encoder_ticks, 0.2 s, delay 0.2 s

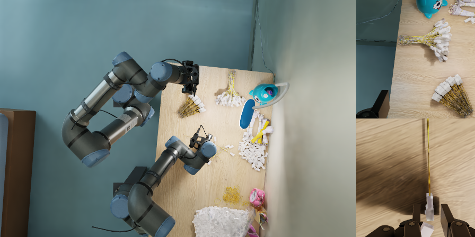R joints -41 -113 -112 -45 90 -108, 459 15 21, 0 0 -100, 41 91 0, 23. L joints -46 -54 -110 -85 70 40, 377 357 433, 49 -2 -87, -1 -100 1, 87. Camera 295 218 1995, 0 -3 -100, 100 1 0
1580,757,770,1541,3072,819,23,1526,1436,794,1086,2840,2498,87

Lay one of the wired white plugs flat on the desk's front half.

1580,751,767,1549,3071,819,23,1526,1436,794,1086,2840,2498,87
